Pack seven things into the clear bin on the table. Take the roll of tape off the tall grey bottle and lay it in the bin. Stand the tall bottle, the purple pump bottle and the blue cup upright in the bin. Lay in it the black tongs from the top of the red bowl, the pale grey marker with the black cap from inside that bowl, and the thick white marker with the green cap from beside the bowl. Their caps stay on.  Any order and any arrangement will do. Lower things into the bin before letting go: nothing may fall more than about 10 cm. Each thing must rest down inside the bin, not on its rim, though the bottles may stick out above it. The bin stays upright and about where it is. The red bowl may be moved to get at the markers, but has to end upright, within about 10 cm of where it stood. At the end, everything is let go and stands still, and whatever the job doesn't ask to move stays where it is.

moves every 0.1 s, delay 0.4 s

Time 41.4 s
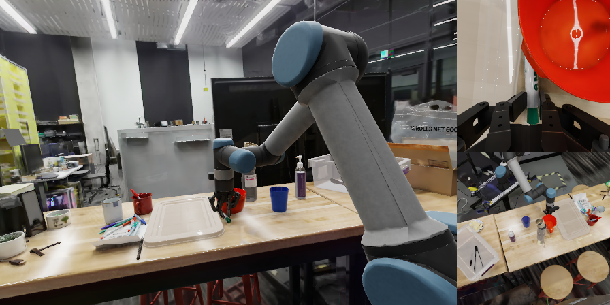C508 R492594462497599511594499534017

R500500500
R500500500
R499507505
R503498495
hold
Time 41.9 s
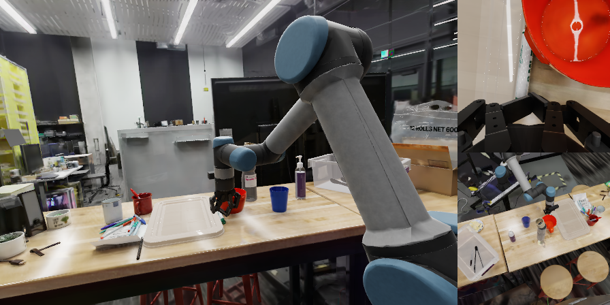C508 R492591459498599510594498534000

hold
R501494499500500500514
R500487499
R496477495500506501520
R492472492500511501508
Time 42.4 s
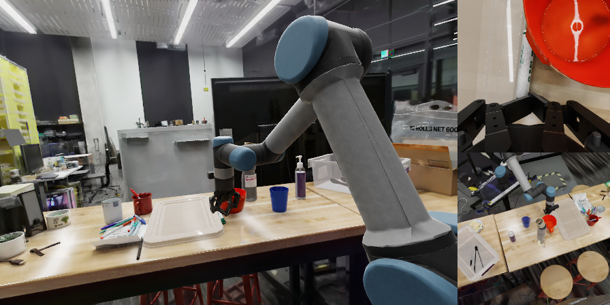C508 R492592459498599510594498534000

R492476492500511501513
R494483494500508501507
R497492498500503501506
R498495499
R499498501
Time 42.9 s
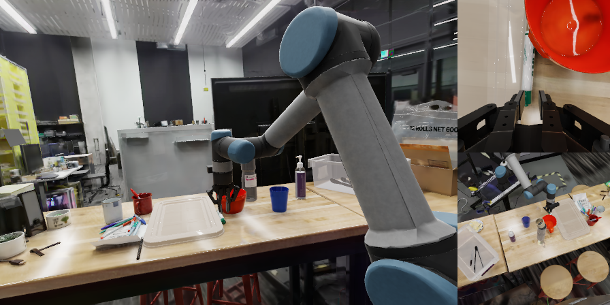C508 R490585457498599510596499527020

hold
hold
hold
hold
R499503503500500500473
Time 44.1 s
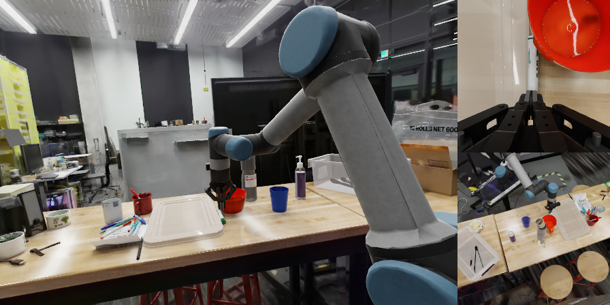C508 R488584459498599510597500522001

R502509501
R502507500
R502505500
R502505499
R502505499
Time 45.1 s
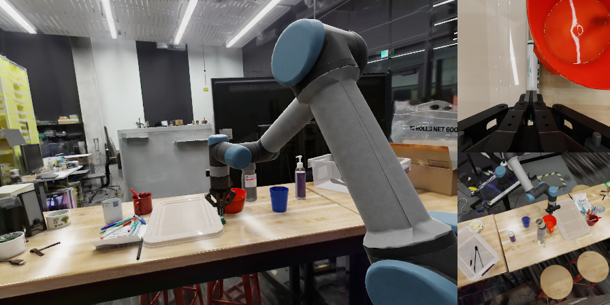C508 R488590461498599510597500522001

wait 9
R500503500
R500503500
R500503500
hold
hold
hold
R502502500
R503502500
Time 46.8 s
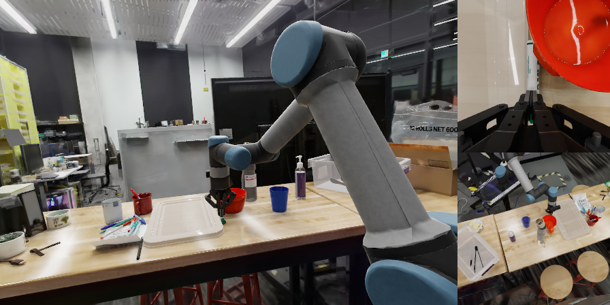C508 R488591461498599510597500522001

R504502500
R505501500
R505501500
R505501499
R505500499
R505500499
R504500499
R504500498
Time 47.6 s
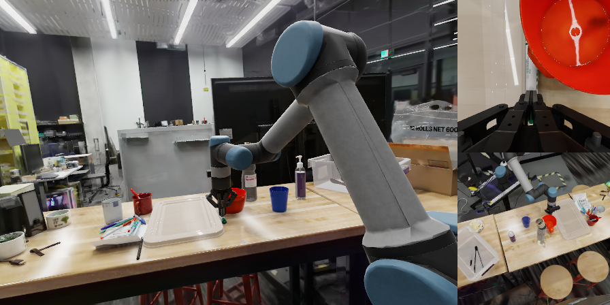C508 R489591462497599510597500523001

R504500498
R504500499
R503500499
R504500499
R504500499
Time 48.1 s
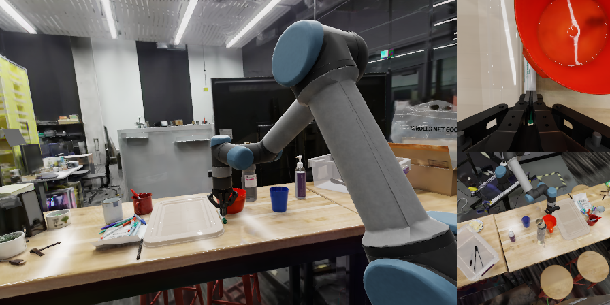C508 R490591462498599510597500522001

R505500499
R503500498
R503500498
R501500498
R501499498
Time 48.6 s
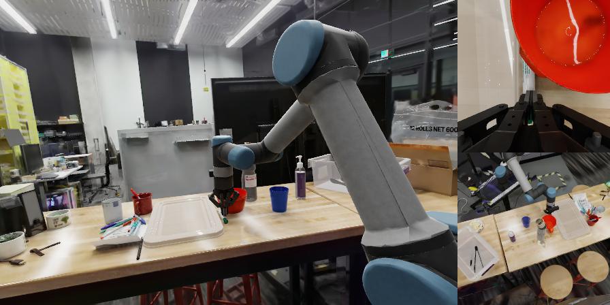C508 R491591463498599510597500522001

R500500500
hold
hold
hold
hold
hold
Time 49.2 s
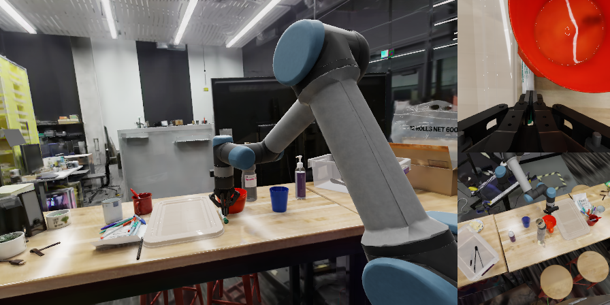C508 R491591463498599510597500522001

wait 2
R500493497500500500514
R500485496500500500506
R500481493500500500526
R498482491500500500514
R498489493501500500519
R498494496501500500506
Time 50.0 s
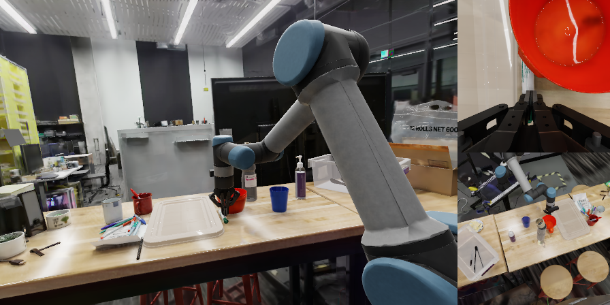C508 R492590462498599510597500522007

R499497498
R499497498
R499497498
R499497499
R499498499
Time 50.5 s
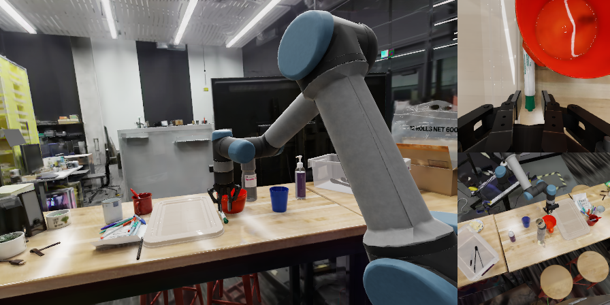C508 R492586460498599510597500522027

hold
hold
hold
hold
R500504502500499500500
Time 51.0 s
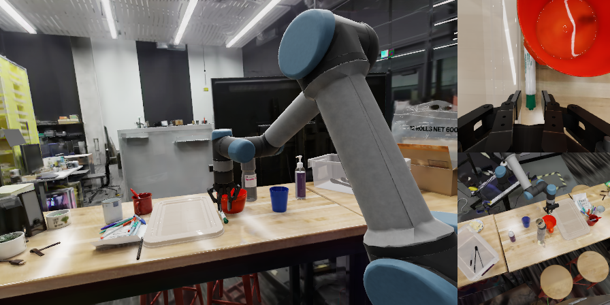C508 R491585460498599510597500522027

R500508503500498500500
R500513504
R500516504499498500500
R501516504
R501514502
R502511502
R502511501
R503511501
R504511501
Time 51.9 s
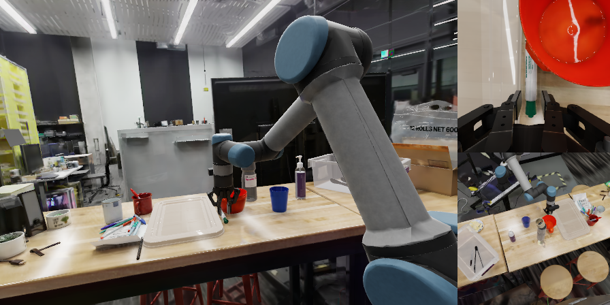C508 R491590461497599510597500525027

R504510501
R503509501
R501507501500499500473
R500506500499499499473
R500506499499500499474
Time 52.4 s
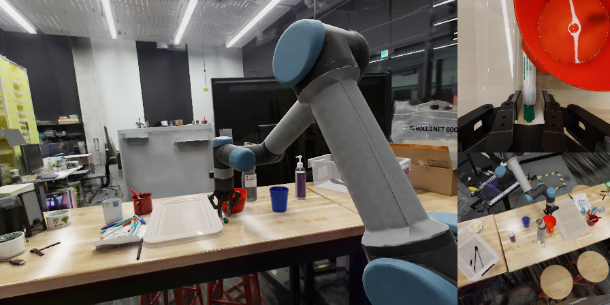C508 R491593462497599510597500525027

R500500500500500500485
R500500500500500500484
R501495499500500500484
hold
hold
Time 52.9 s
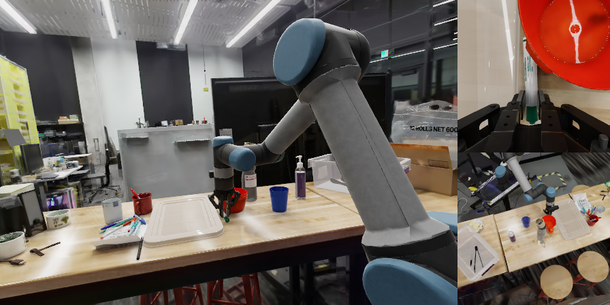C508 R491592462497599511597500525016

hold
hold
R501497495
R502493489
R504484475
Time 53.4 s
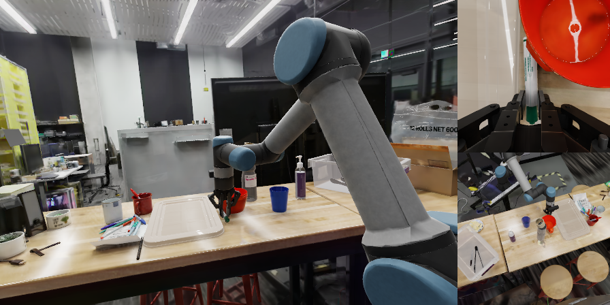C508 R491592461497599511597500525016

R505477465
R517469461
R527465464
R540465474501501500490
R546467482
R558470498
R565470508500501500490
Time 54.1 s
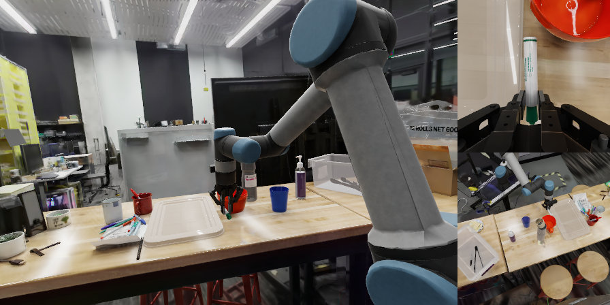C508 R495582449497599511597500525016

R570474519500502500490
R570476523
R570479527500502500490
R570480529
R569481531501502500490
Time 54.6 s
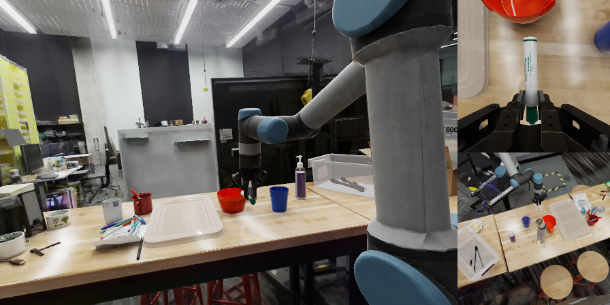C508 R519568446497599512597500524016

R569481532
R568482533501502500490
R569482534
R568483536501502500490
R569484536
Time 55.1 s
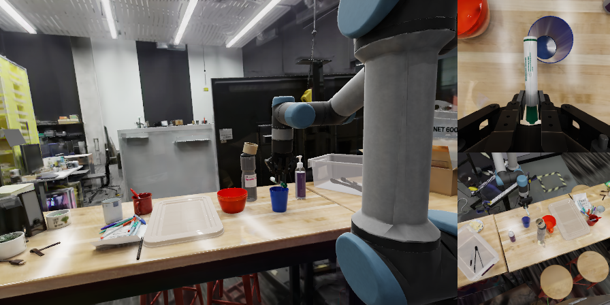C508 R550558458498599513598499521016

R568487537500502501490
R568488537
R567490538500502500490
R568491539
R568492540501502500490
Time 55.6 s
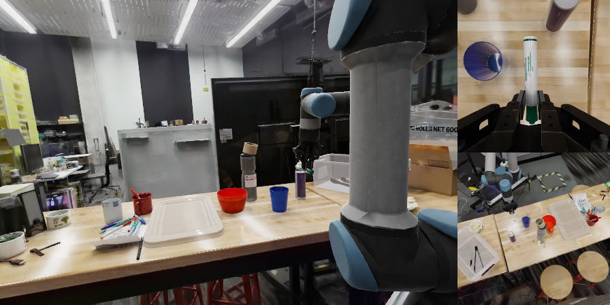C508 R581551473498599514598499519016

R568493540
R567495541501502501490
R567497542
R566501542501501500490
R566503542501501500490
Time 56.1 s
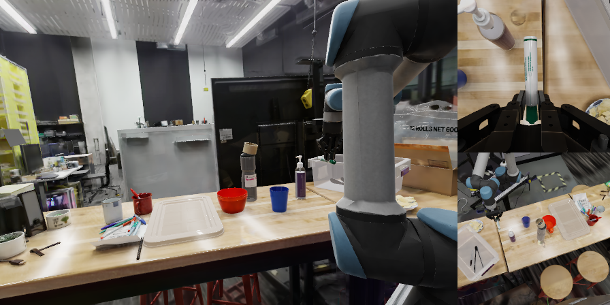C508 R611546490498599515599499517016

R566509541
R566513542501502501490
R564523540
R562529539501502501490
R557542534501502500490
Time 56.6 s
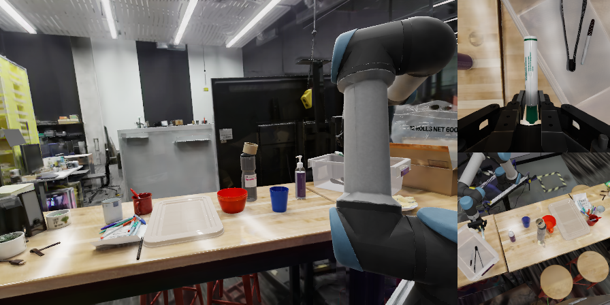C508 R641544509499599517599499515016

R553550531502502501490
R545560526
R541563524502501501490
R526562515
R516558509
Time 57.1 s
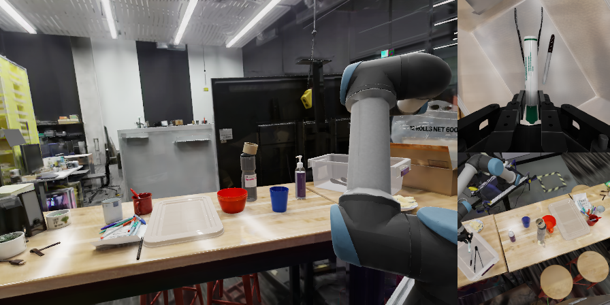C508 R668556526499598519599499512016

R506547502
R504540500
R501528499
R501523499
R501513499499500500514
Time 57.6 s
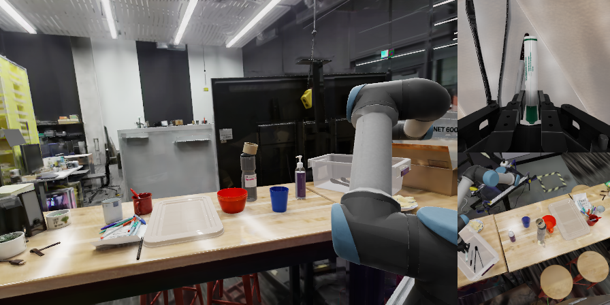C508 R681582534498598521599499511016

R501508498499500500513
R501504498500500501513
R500504499500500501507
R500504499
R500503499
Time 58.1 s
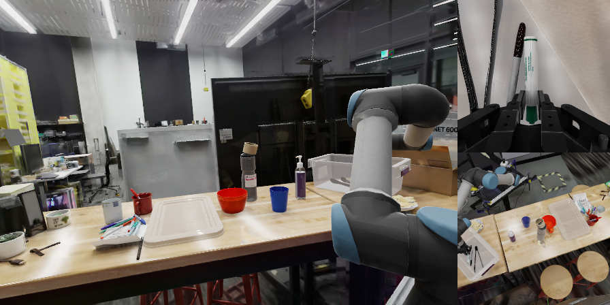C508 R682591534499598521599499511019

R500503499
R500502500
R500502500
hold
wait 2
R500494499
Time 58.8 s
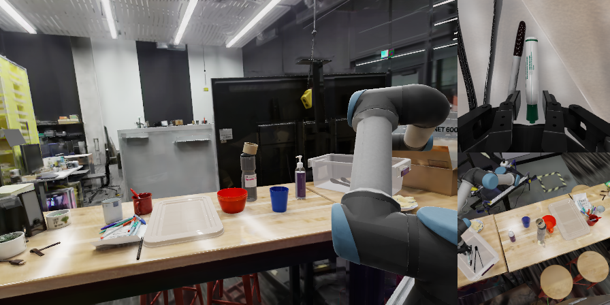C508 R682591534498598521599500511029

R500487498
R499470497
R499455496
R488440495
R477435493
R460436492502500501500
R451442492503499501500
R441450492503499502507
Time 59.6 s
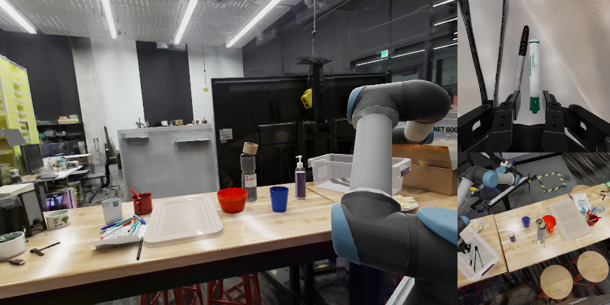C508 R680582533497598520599501511029

R436454491503499501507
R432459490502499502513
R431462490502499502506
R430465491503499502512
R429467490503499502506
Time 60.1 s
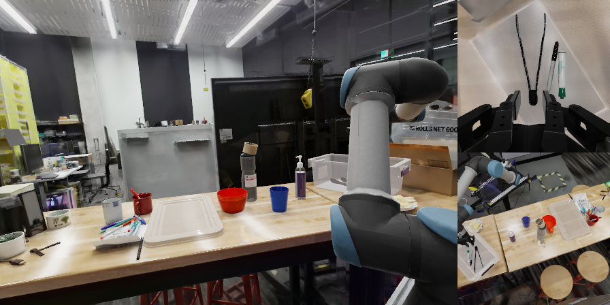C508 R661558529496597522599502511033

R428469490503499502512
R428469490502499502506
R427472490503499502511
R427473489503499502506
R426476489503499502511
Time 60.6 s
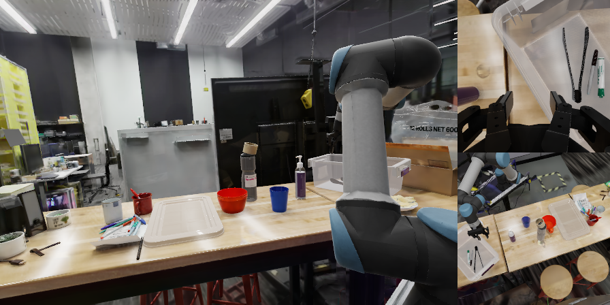C508 R631544525492596526599505513048

R426477489503499502506
R425479489503498502511
R425480488503498502506
R425481488503498501511
R425482488503499501506
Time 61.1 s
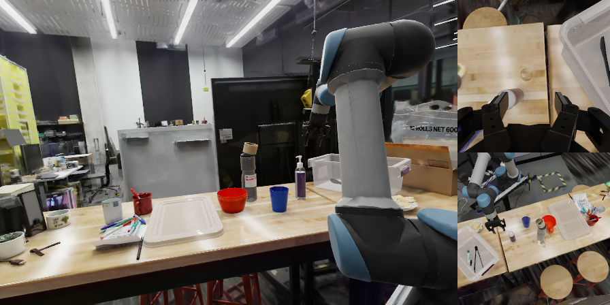C508 R599533521489595529599507515062

R426483488503499501510
R426483487503499502505
R428482488503499502508
R429482488503499502500
R440484490503499501505
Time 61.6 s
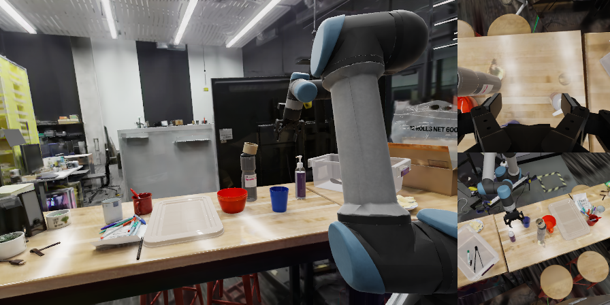C508 R565526517486594532598509517076

R449487491
R466491495
R476493496501500501500
R490496498
R495497499
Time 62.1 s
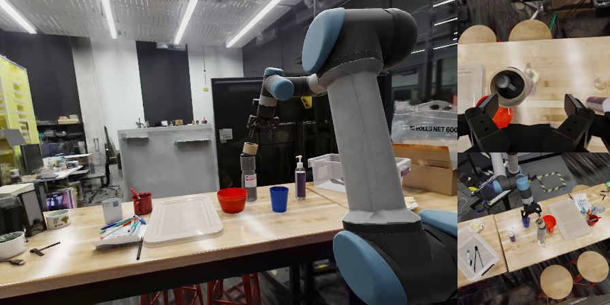C508 R535521512483592535598511519084

R499497500
R499497500
R499498500
hold
hold
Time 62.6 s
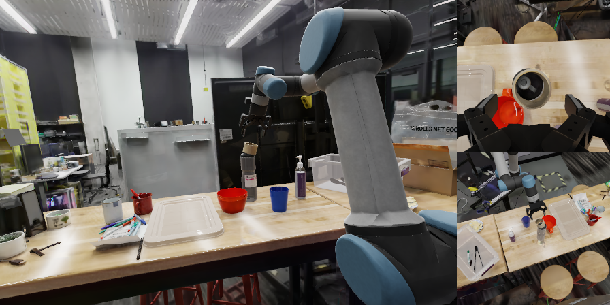C508 R527519511482592535597511519085

hold
R500503501499500501500
R499507502497499503500
R498519506495499505500
R497529510494499506500
R496533511495500505500
R496530510496500503500
R497524507
R498519506
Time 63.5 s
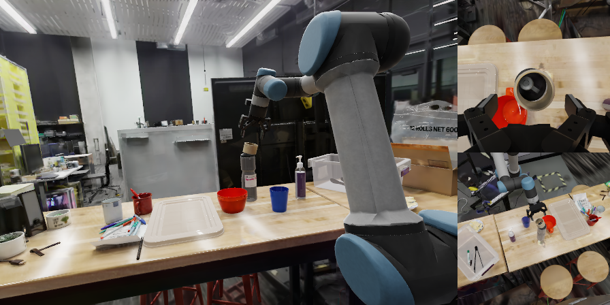C508 R526522512478592532597516520085

R499511503500500500460
R500507501500500500460
R501504500499500500460
R501502500499500500460
R502499499499500500460
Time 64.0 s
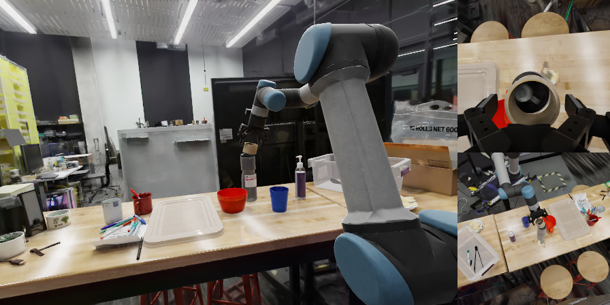C508 R524532515475592529596520520085

R503496499500500500460
R505486498500500500460
R506477498
R508473498
R508474498
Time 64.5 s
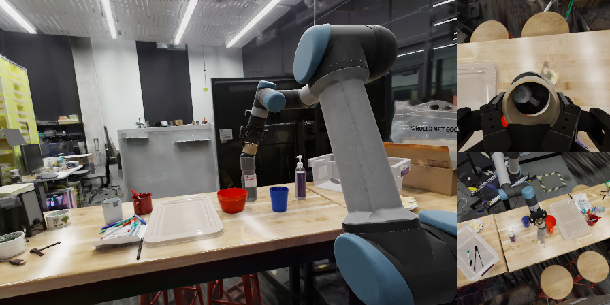C508 R524533515474592528596521520062

R506481498
R504485499
R503492500
R503494500
R502497500
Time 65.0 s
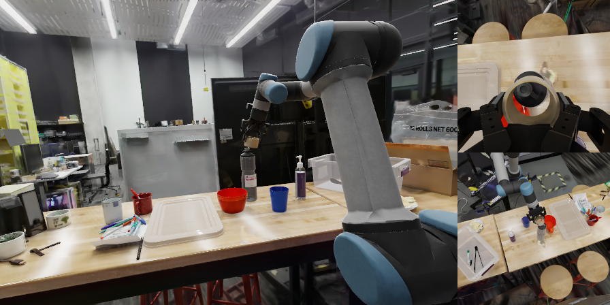C508 R526524514475593528596520520062

R502497500
R502498500
R502498500
R501498500
hold
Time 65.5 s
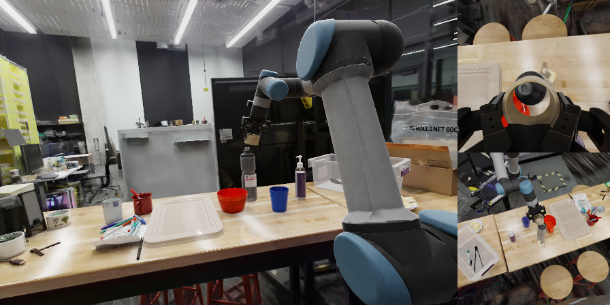C508 R527522514475593528596520520062

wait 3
R507501500
R514501501
R533504502499500498490
R547506503498501498490
R564509504498501497490
R571510504498502497490
R576511504498501497490
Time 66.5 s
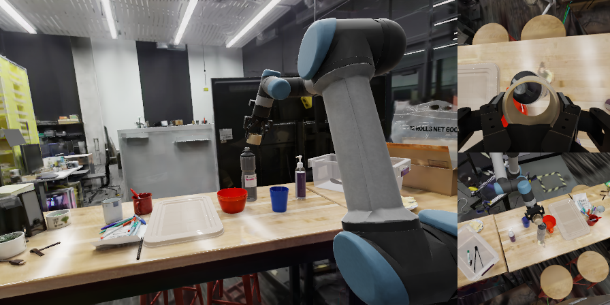C508 R531521514475592528596520520062

R577511504498502497490
R577511505498501497490
R576512504498502497490
R576513504497501497490
R576514504497501497490
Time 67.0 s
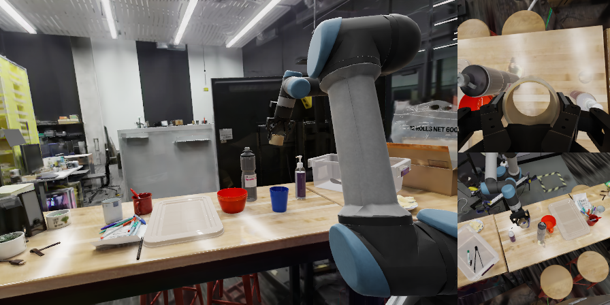C508 R560525516479594526597517517062

R577516504497501497490
R576517504498502497490
R576519504498502497490
R576519504497501496490
R576521503497501496490
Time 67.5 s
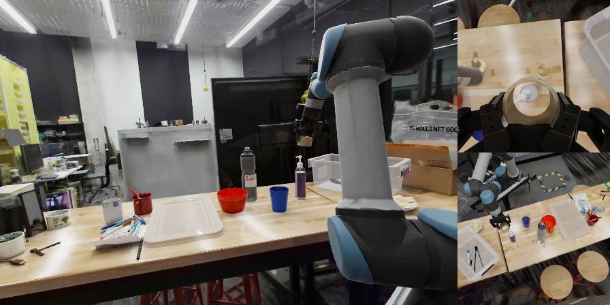C508 R595529518484596524598513515062

R576522502497501497490
R574526501498502497490
R574529501498502497490
R570537498498502497490
R567543497498501497490
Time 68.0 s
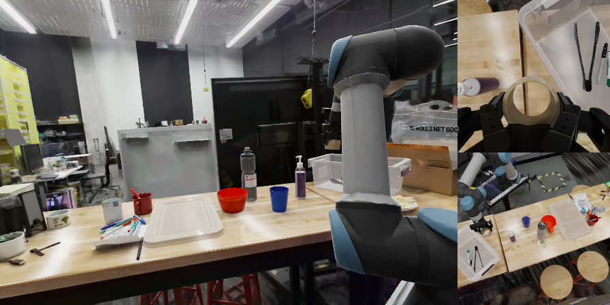C508 R629535519490597521599508512062

R558554493498501497490
R551561491498501497490
R540570489497501498490
R534573490498501498490
R520570493
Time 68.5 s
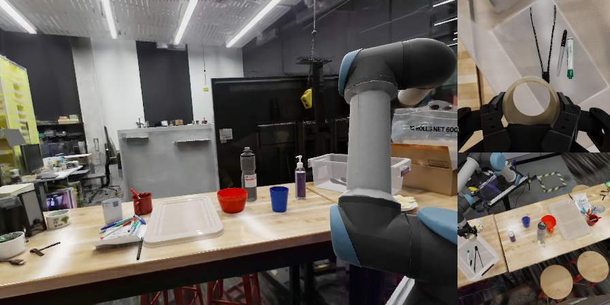C508 R660549518495598520599503510062

R511564495
R502551497
R501542498
R499530498
R499524498
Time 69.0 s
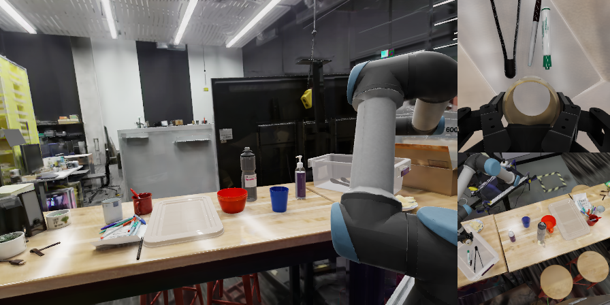C508 R676577514499598518600500508062

R499515498499500500520
R499510499499500500520
R499507498499500500520
R499507499499500501516
R499506499
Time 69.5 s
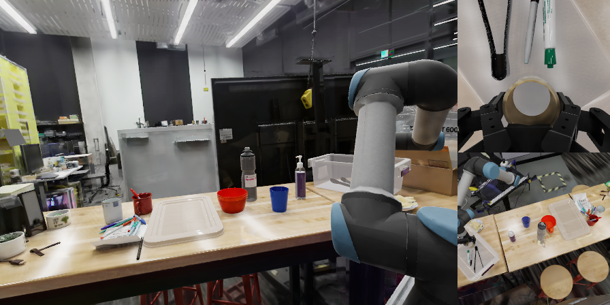C508 R677590514499598518600500508062

R499504500
hold
hold
hold
hold
